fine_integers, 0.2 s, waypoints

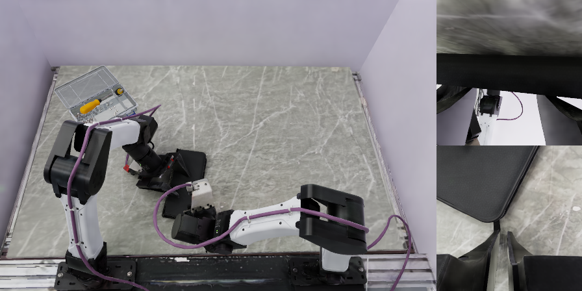R 137 39 19, 64 24 -73, 31 -95 -5, 9. L 251 97 35, -29 -51 -81, 92 -40 -8, 70. Camera -167 25 960, 51 -4 -86, -2 -100 4
13670,3880,1885,-27590,-4078,-10671,879,25055,9672,3511,22793,15374,-7992,6955

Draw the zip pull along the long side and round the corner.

14800,2922,2373,-26142,-7828,-10505,0,24210,11078,1005,23470,16113,-7816,6996
